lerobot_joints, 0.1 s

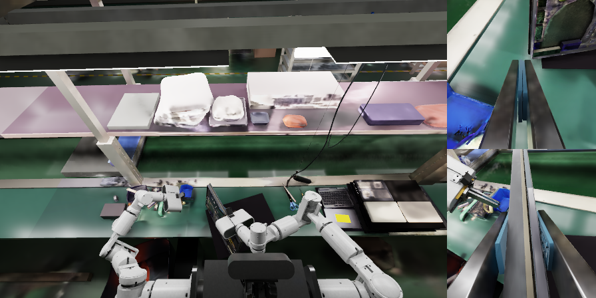R joints -19 111 7 -99 15 93 82, 384 110 244, 72 47 -51, 47 -87 -15, 22. L joints -116 -53 120 -96 -80 66 49, 501 302 109, 23 -72 -65, -95 -30 0, 0. Camera -42 73 1251, 64 2 -77, 0 -100 -3
{"right_j1.pos": -19.1, "right_j2.pos": 110.6, "right_j3.pos": 7.5, "right_j4.pos": -99.1, "right_j5.pos": 14.8, "right_j6.pos": 92.5, "right_j7.pos": 82.4, "right_grip.pos": 24, "left_j1.pos": -116.4, "left_j2.pos": -53.2, "left_j3.pos": 120.3, "left_j4.pos": -96.2, "left_j5.pos": -80.0, "left_j6.pos": 65.6, "left_j7.pos": 48.6, "left_grip.pos": 0}

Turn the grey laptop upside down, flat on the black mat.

{"right_j1.pos": -20.3, "right_j2.pos": 108.2, "right_j3.pos": 6.7, "right_j4.pos": -100.7, "right_j5.pos": 13.5, "right_j6.pos": 90.4, "right_j7.pos": 84.1, "right_grip.pos": 0, "left_j1.pos": -116.4, "left_j2.pos": -53.2, "left_j3.pos": 120.3, "left_j4.pos": -96.2, "left_j5.pos": -80.0, "left_j6.pos": 65.6, "left_j7.pos": 48.6, "left_grip.pos": 0}
